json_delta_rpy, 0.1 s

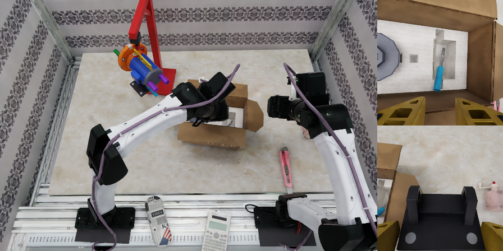R 281 -287 273, 64 -3 -76, -5 -100 0, 72. L 295 -81 210, 39 -34 -86, -11 -94 32, 24. Camera -169 3 956, 49 2 -87, 0 -100 -2

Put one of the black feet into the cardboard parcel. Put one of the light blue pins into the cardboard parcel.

{"right": {"position": {"x": 5.1, "y": 14.3, "z": -4.5}, "rotation": {"roll": 0.2, "pitch": 1.0, "yaw": -0.1}, "grip": 0.73}, "left": {"position": {"x": -2.9, "y": 9.4, "z": 2.4}, "rotation": {"roll": -2.3, "pitch": -0.8, "yaw": 1.5}}}
